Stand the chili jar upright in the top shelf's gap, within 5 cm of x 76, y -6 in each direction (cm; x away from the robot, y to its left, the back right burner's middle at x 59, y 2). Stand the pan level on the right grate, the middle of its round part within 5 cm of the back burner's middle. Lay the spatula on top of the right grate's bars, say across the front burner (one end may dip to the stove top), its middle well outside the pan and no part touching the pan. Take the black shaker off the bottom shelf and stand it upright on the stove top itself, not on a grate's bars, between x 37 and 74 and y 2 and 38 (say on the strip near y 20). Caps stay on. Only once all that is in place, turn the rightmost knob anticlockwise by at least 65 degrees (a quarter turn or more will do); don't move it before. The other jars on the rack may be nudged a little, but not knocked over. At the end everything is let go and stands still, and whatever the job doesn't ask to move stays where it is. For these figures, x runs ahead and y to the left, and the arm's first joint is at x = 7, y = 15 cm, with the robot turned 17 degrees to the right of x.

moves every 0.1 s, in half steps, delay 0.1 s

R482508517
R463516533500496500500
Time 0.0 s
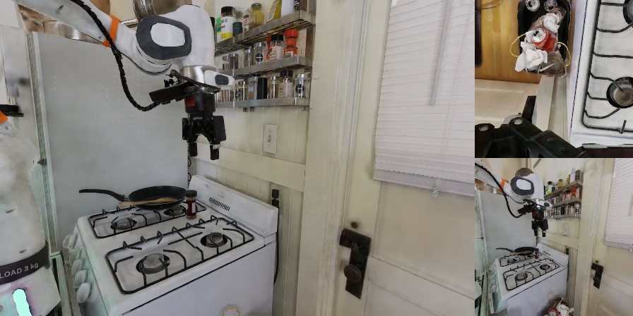C510 R480531397507600499431506572087e368447347

R428532565500492502494
R398544592502492502494
R376550610504490501491
R367554614504490501500
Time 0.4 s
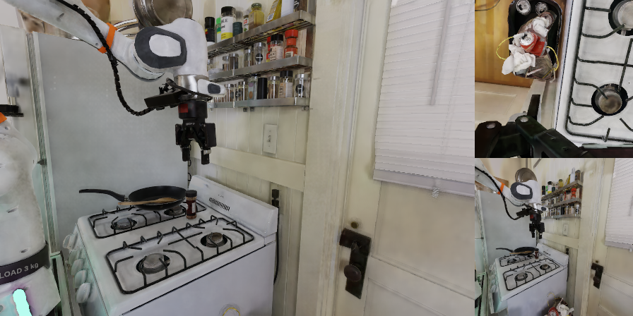C510 R470537409505600497427505568081e367447347

R363554611504490501492
R364554609504490501500
R366554610506490501492
R368554608506490501495
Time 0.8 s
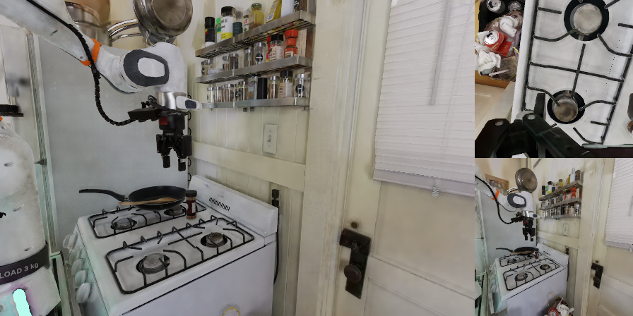C510 R449545427503600498422504562072e365448346

R370556608504490501492
R372558611504492501500
R373560613504492503493
R373562615501492504500
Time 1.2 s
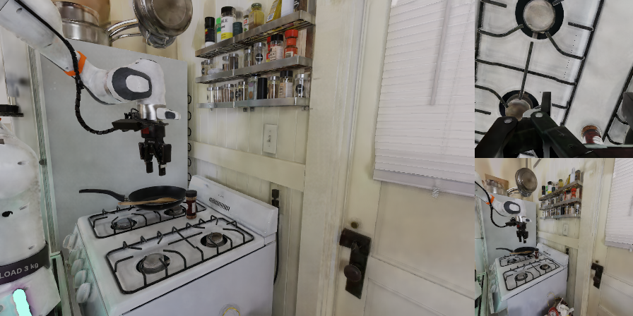C510 R430553443504600499418503557064e367447348

R375562616501490506492
R374562617501490506500
R385554614501492506493
R395548607501494506500
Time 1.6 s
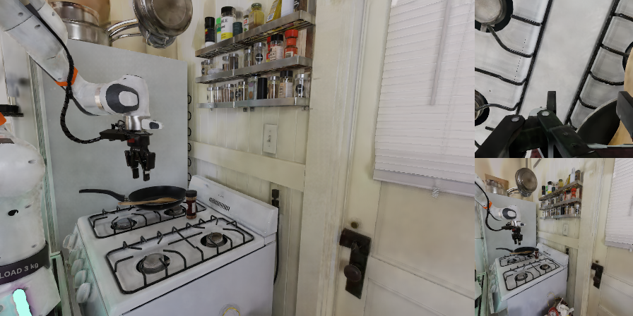C510 R411562458503600500414502551055e372445357

R419538586501496506495
R439528569501498506500
R465516544
R482506529
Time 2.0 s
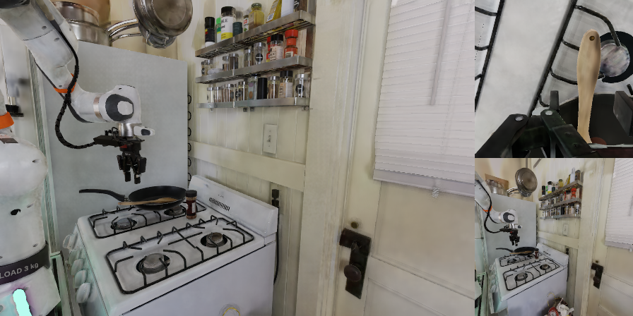C510 R401567468501600500413501549051e376445365

R491500516
R494498511
R494496509
R494496507
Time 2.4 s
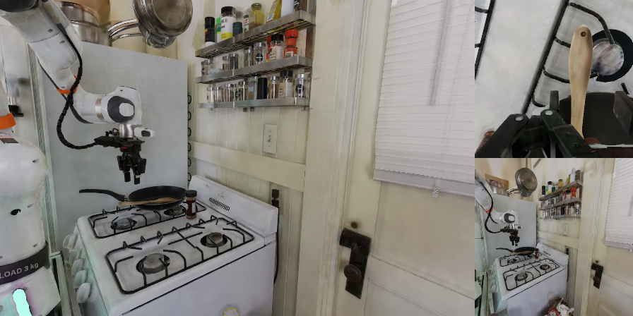C510 R400568470500600500413500549051e377445368

R494498507
R495500505
R497500504
hold
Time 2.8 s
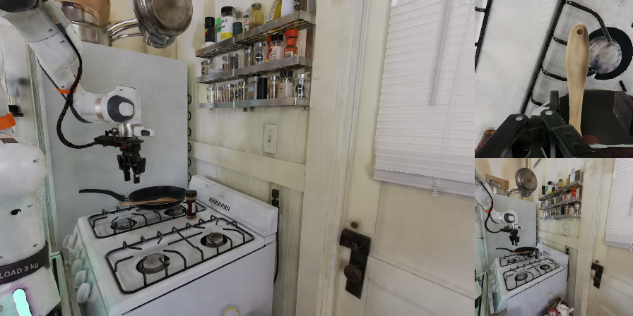C510 R399567470500600500413500550051e377445368

hold
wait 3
R507516514500498500500
R515532527500496500500
R527560550498492500500
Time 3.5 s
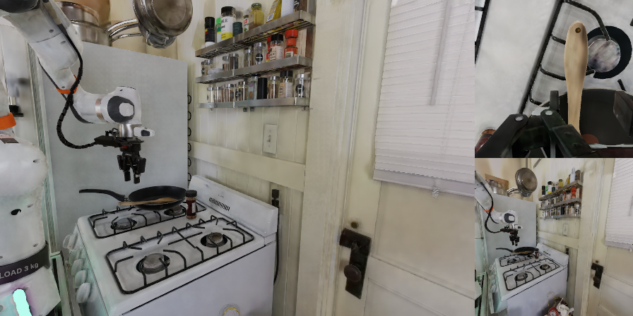C510 R399568472500600501413499550051e379445371

R538584567496490499500
R540594565496492499500
R537598560496494501500
R530594545
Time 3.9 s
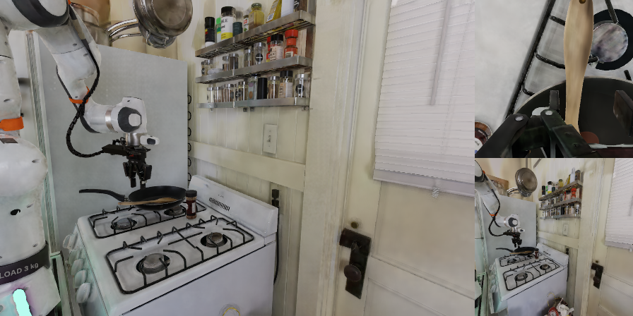C510 R403580480500600501411500546051e387447382

R526586532
R521570518
R518558510
R515536505
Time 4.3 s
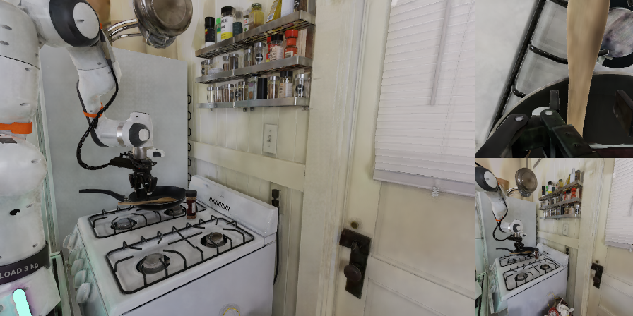C510 R404592484499600500411499545051e394451393

R514518503
R514504501
R515498499
R515498497
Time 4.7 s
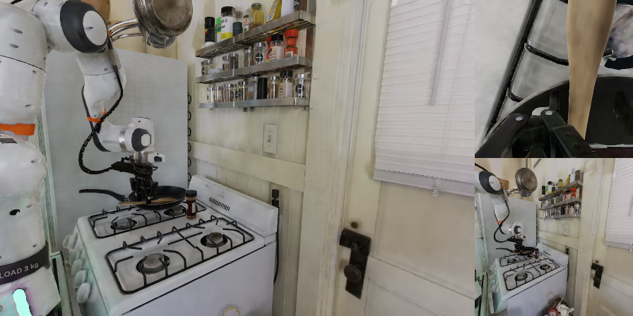C510 R405594485498600500411499545051e396452396

R511498496
R507498495
R503498496
hold
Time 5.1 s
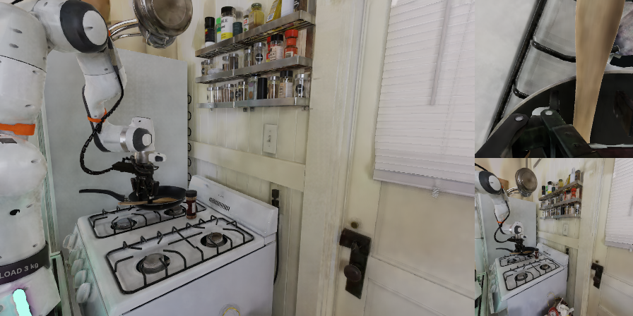C510 R406594484500600500411500545051e396452396

hold
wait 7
R501498496500498500460
R501498496500498500460
R501498496500498500460
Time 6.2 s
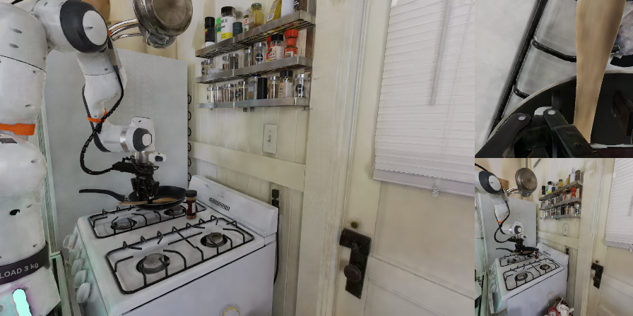C510 R406594484500600500411500545037e396452396

R501500496500498500463
R501500496500498500474
R501500496500498500479
R500500498500498500479
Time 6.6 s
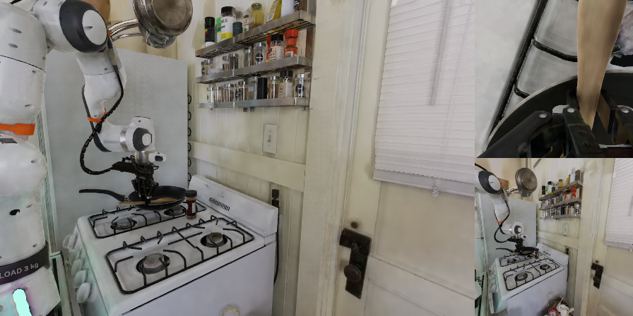C510 R406594484500600500411500545022e396452396

R500500498500498500479
hold
hold
hold
hold
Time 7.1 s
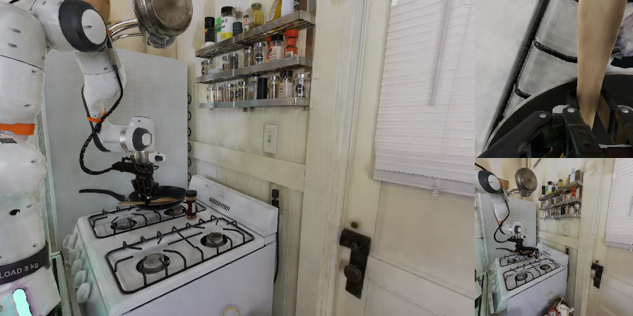C510 R406594484500600500410500544022e395451394

R500478500504500499490
R500454500507500497490
R503408496513498495490
R502370490518496493490
R513362447521478498490
R525370405520462502490
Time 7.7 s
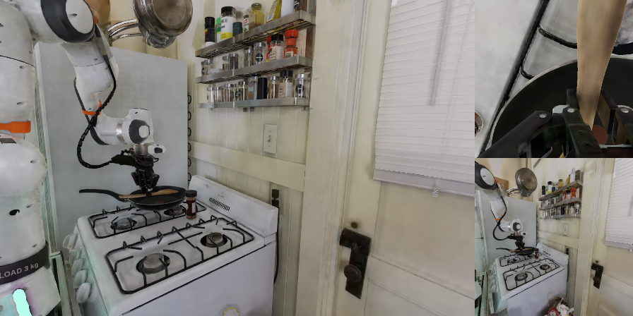C510 R408580484502600507408499540022e389448384

R540414361515444507490
R551454337512434511490
R551486329510428512490
R544502331509424516490
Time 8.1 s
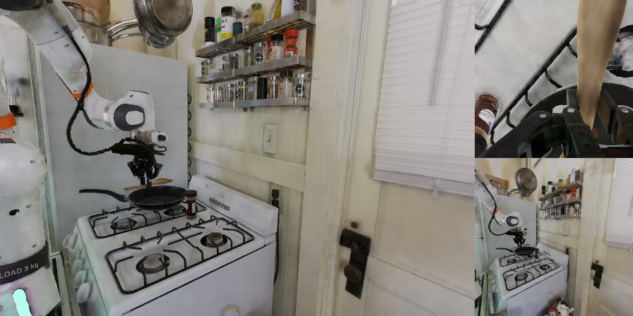C510 R417571463495599512401494510022e379445364

R538508340509422518490
R535506348509420518490
R535508354511422518490
R541512355509424516490
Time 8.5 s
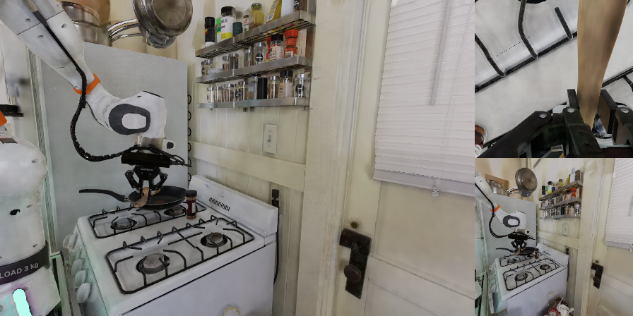C510 R424574437481598509406485469022e377445351

R547532358507432514490
R550550365506440511490
R542576394505458507490
R537598420503474505490
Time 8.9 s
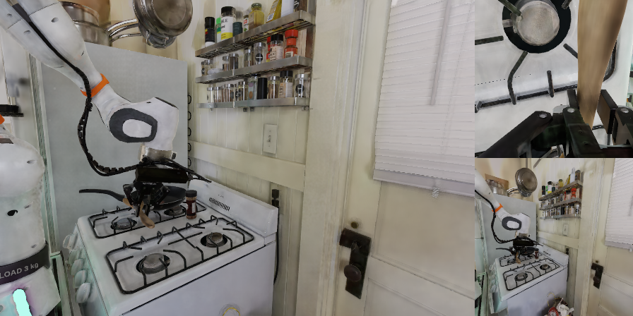C510 R430581415472596505422480441022e379446347

R533598449500488500490
R533592466498494498490
R530574482
R527558495
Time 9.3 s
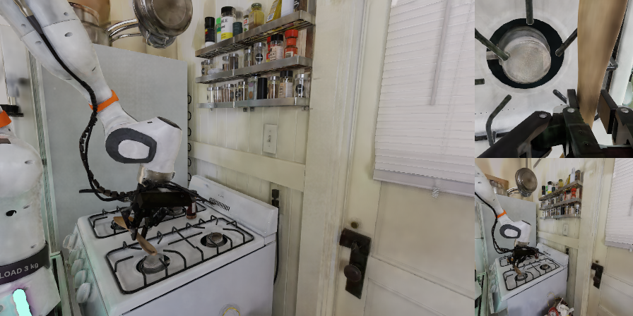C510 R431593407471596503426479436022e386445353

R525548507
R522542513
R522530515
R522520515
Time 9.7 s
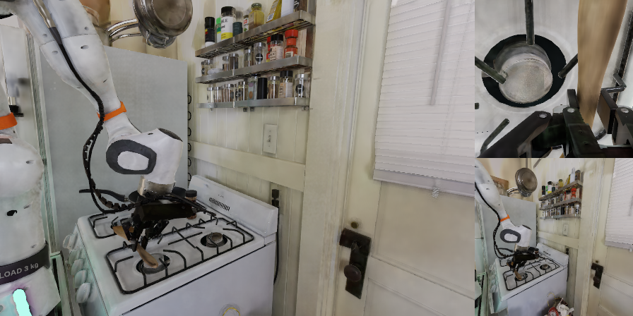C510 R431599406471596502427479435022e391445360

R524510515501504496518
R524506515503504496518
R525504517503504496518
R525502517503504496509
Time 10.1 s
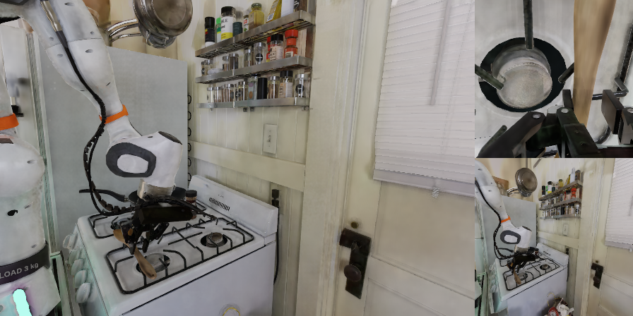C510 R432600406471596502427479435040e392445362

R520504512
R513504507
R505504503
hold
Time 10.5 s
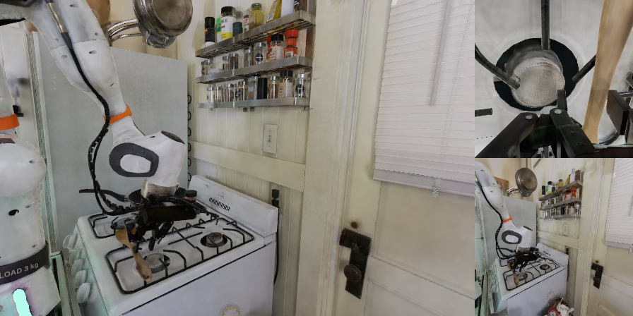C510 R434601408472596503425480436039e393445363

hold
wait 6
R504470503
R507442507
R520400533509504504500
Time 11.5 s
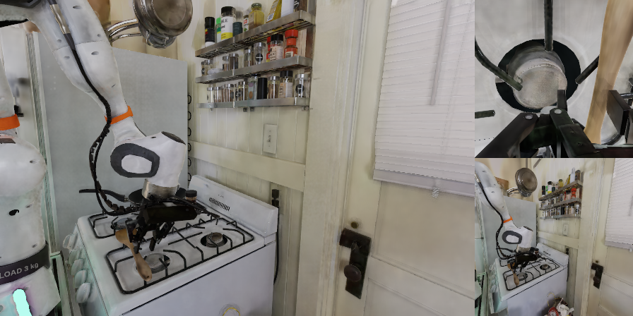C510 R435600409472596504426481436039e393445362

R530366553518508510500
R545376593537516518513
R555402623554522525513
R556446646567524532520
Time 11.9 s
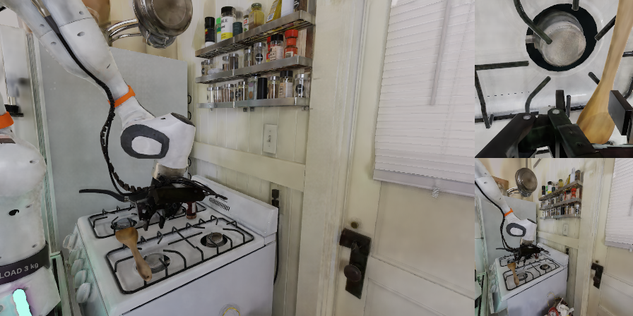C510 R441583422468592523422488438052e390445357

R558482657568522536511
R566510660566520536519
R575526664565518533510
R578536659561516531517
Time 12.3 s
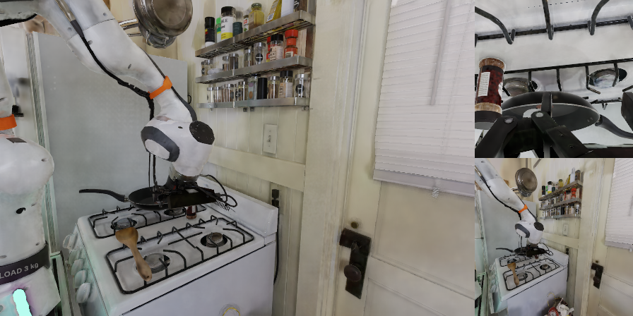C510 R447576447459566563415497448072e400447368

R577540654558514528508
R568540630550512524512
R558538610544510523505
R541530580533506519506
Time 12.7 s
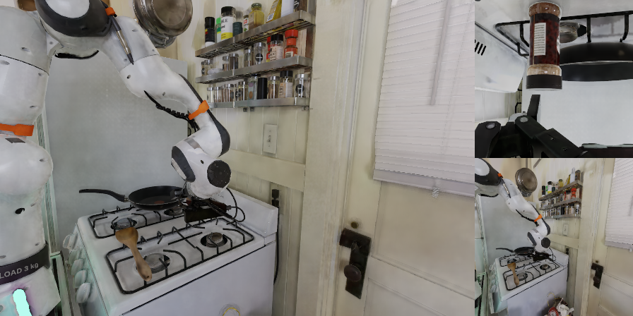C510 R457578468460540582410501456085e412455392

R529522559525504515500
R516514534516500511500
R507506518509498508500
R501504506505498507500
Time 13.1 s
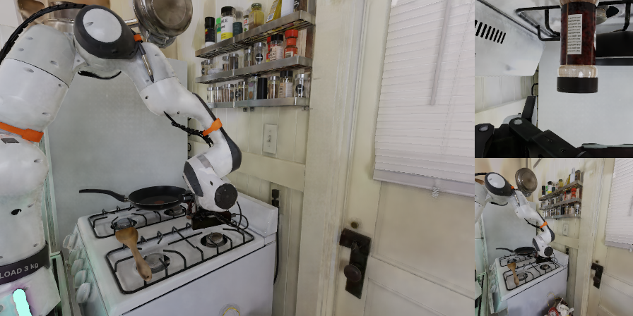C510 R460581475460530587409501458087e419462400

R498502502503498507500
R496502499503498507500
R494504499503498507500
R494506499503498507500
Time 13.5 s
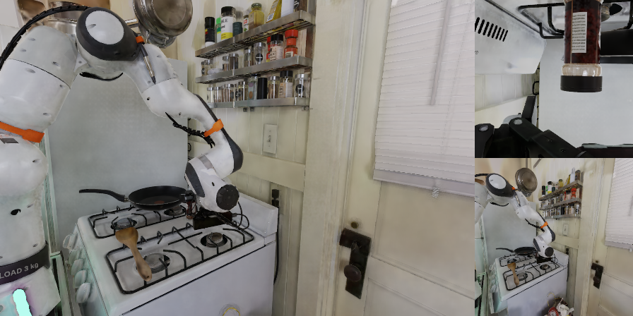C510 R461580476460529587409501458087e420463401

R496506497
R498506500
hold
hold
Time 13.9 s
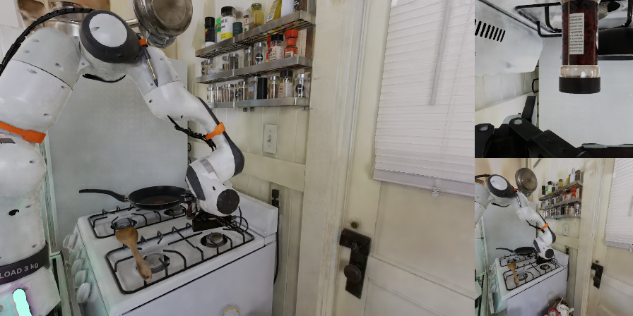C510 R460581476459527587409500458087e421464401

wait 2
R496498497
R496498497
R484502519
R471504541
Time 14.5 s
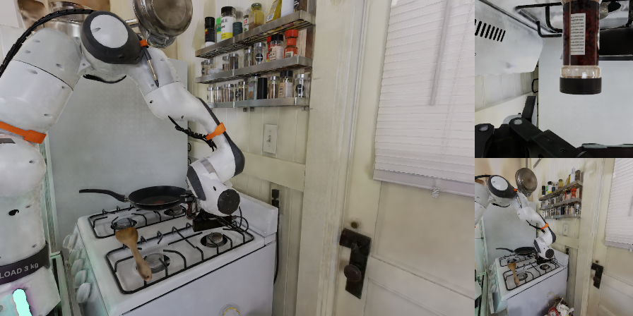C510 R460581476459527587410500457087e421464401

R463506564498500500491
R461508580496502497491
R468510577496504497488
R474510570495504497495
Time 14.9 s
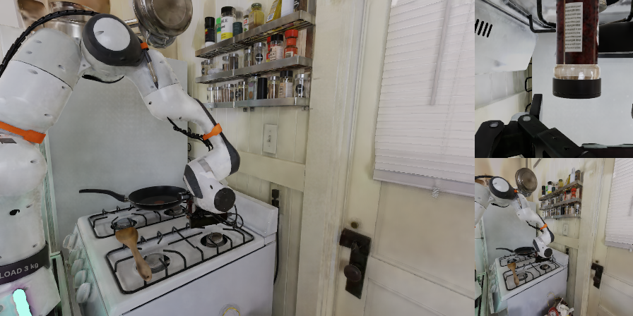C510 R455581484456525586411500455078e420465403

R489508545494506499500
R501510525494508499500
R510510512496508499500
R511510506496508499500
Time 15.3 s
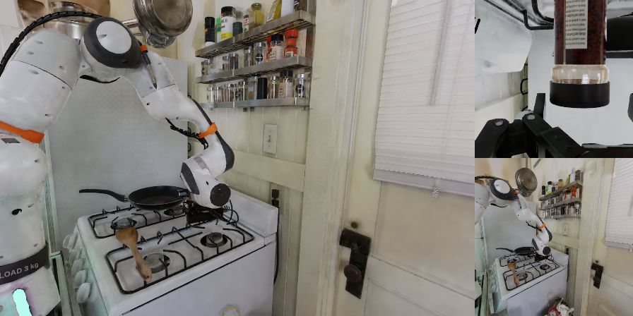C510 R451581490456526586411500454073e418465405

R511510506496508499500
R511510506496508499500
R507508506496506497500
R501506504
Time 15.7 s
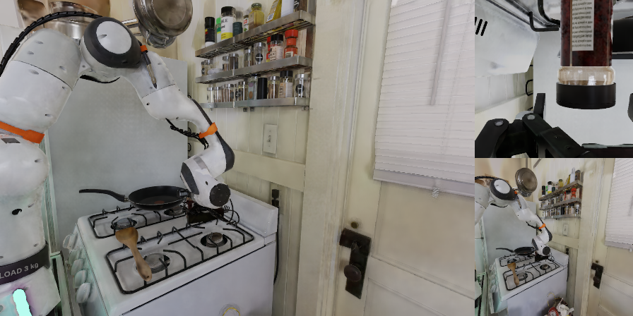C510 R453582491458527587410500457073e418465405

R495504503
R496502501
hold
R499498496
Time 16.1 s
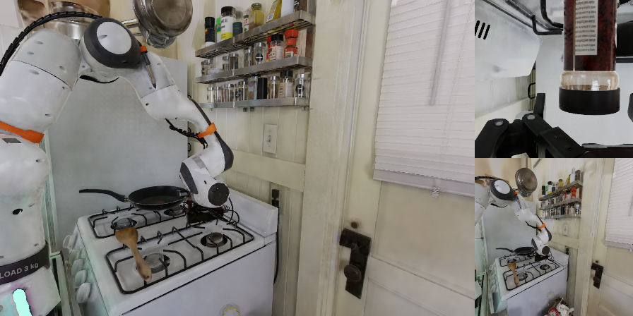C510 R452582492459528587410500457073e417465405

R501498494
R501498496
R501496496
R498496498
R498496500
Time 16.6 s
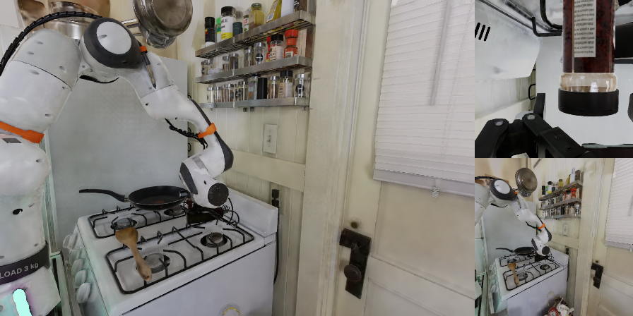C510 R452583491459528587410500457073e417465405

R498496500
R498496500
R498496500502498500460
R498496500502498500460
R498496500502498500460
R498496500502498500460
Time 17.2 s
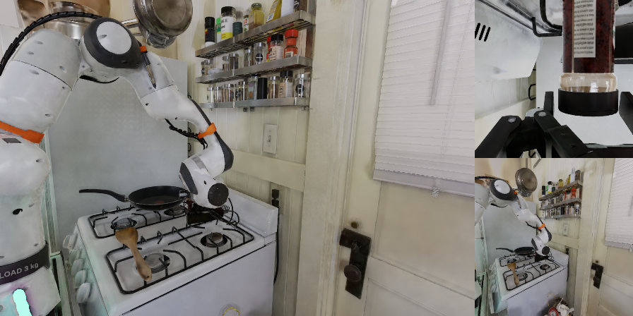C510 R452583491459528587410500457049e417465405

R498496500502498500460
R498496500502498500460
R498496500502498500460
R498496500
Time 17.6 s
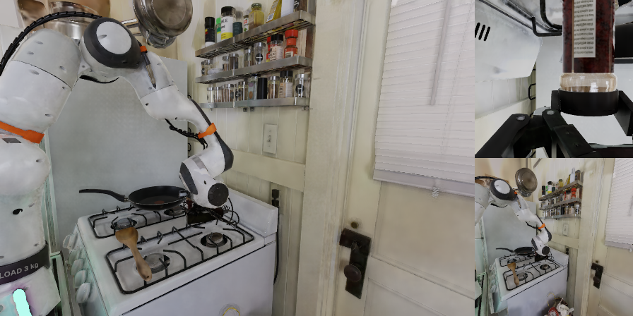C510 R452583491459528587410500457049e417465405

hold
hold
hold
R504474493
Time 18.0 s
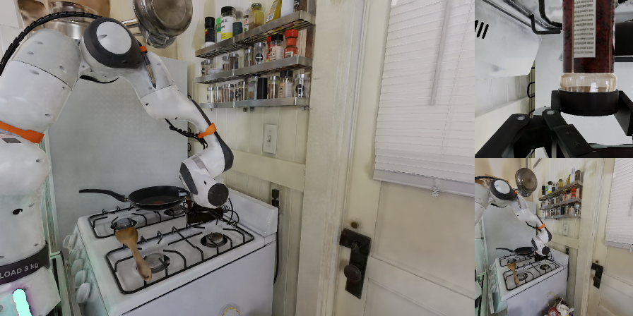C510 R452582491459527587410500457049e417464404

R506450489
R510402480498502500490
R512362472498506502490
R511332464497512504490
R513318458496516501490
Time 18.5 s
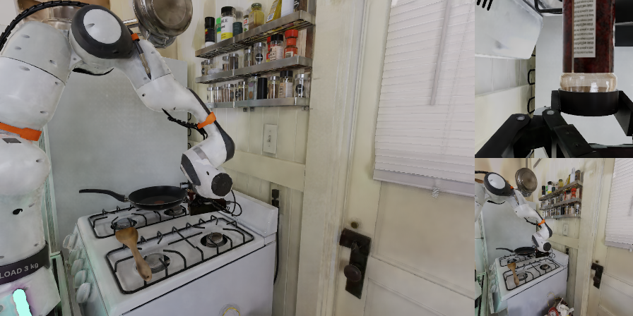C510 R455567489459526587410501457049e412458395

R509316453496524501490
R510318449496528501490
R509322447495532503490
R507324444497536504490
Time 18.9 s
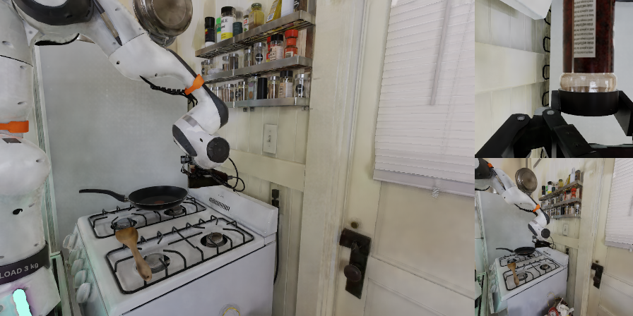C510 R459540484469526591406501467049e401448374

R509326445497536504490
R507326444498536502490
R511326447498536502490
R517326446498538502490
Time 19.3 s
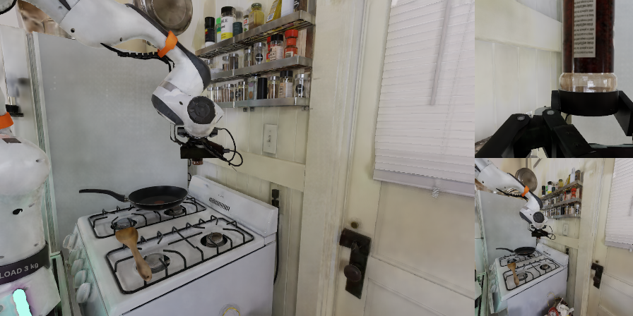C510 R462514477484526595401501483049e387445352

R525328448498540502490
R531330449498540502490
R538332455498540502490
R547332460500540502490
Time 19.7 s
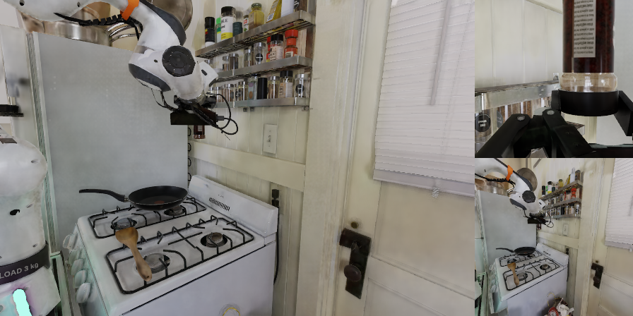C510 R466488470501526597400501501049e374449338

R558330467500540502490
R565332472500542502490
R572332478500542502490
R577332483500542502490
